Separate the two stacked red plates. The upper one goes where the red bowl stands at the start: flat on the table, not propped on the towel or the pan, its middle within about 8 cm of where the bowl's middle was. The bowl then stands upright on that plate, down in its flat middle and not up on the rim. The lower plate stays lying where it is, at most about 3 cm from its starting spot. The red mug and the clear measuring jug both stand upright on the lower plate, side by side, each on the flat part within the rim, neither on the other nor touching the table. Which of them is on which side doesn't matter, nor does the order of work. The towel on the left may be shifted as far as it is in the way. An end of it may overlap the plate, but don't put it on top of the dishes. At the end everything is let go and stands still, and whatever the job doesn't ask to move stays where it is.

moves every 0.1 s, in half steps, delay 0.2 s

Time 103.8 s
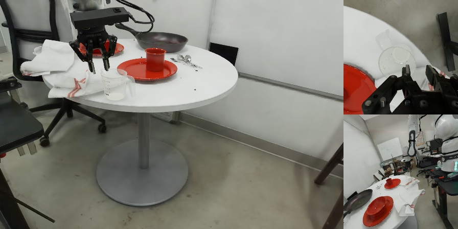C532 R447569408509599506415511448036e387412373

R514532507
R513520505
R512516503
R510514502497504499464
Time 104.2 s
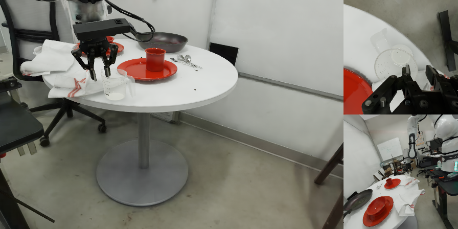C532 R447573409508599506415510448036e391416374

R510514502497504499464
R506514504500502500466
R504512505500502500476
R503508501500502500485
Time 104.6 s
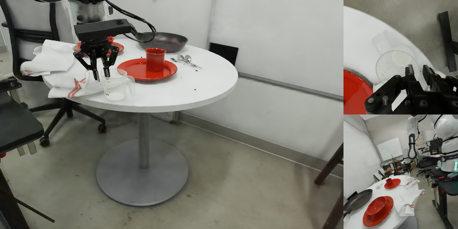C532 R448575409509599505415510449010e392416375

R502504499500500500495
R497504497
R497504497
R497504497
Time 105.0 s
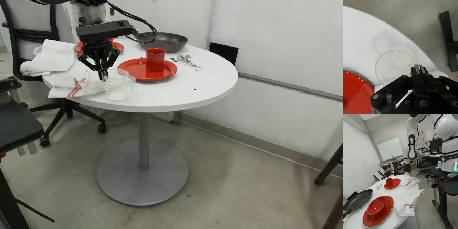C532 R449575410509599505415511449004e393417375

R497504497
R497504497
R497504497
R497502497
R497486497
R497470497
R497444497
R497418497
R498412496
R497414493
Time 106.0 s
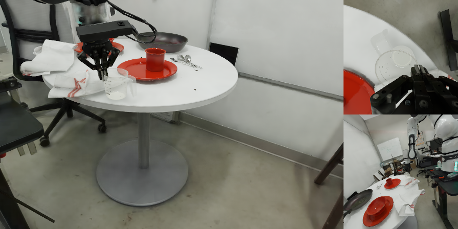C532 R449573410508599507414510449004e392416373

R489434490
R482452490
R482466489
R482472490
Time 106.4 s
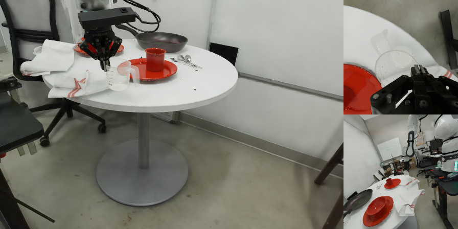C532 R451566410509599507415511449004e387412371

R485472491
R488472492
R492472493
R495476494
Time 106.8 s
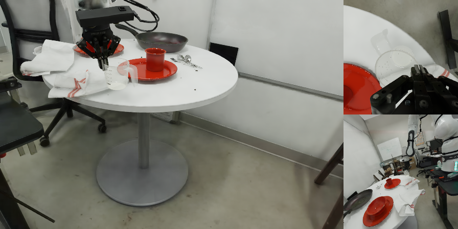C532 R449565410508599507414510449004e385411371

R498484495
R501492497
hold
R503504501
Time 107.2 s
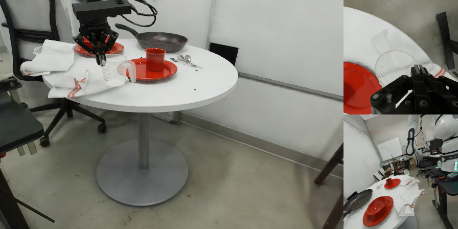C532 R448562409509599505415510449004e382409371

R503506503
R503506503
R502506504
R502506504
R502506504
R503506503
R504504505
R506502504
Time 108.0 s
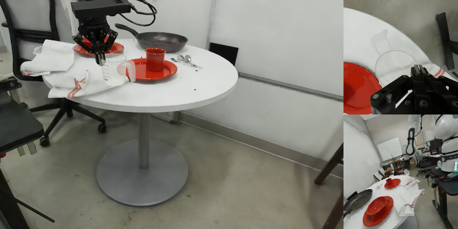C532 R448562409509600505415510449004e382409371

R506500504
R508500503
R506500504
R505500502
